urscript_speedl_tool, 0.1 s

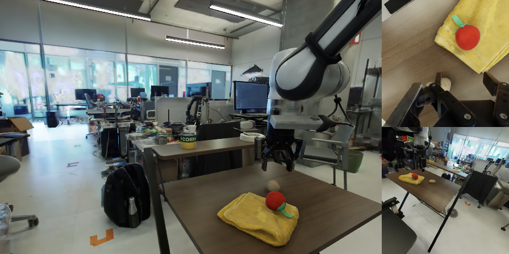R 270 224 543, 1 100 2, -100 1 3, 72. Camera 345, 0 17 98, 100 -2 0

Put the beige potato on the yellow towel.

speedl(in_tool([-0.123, -0.042, -0.006, 0.00, 0.02, 0.28]), a=5)
rq_move(52)
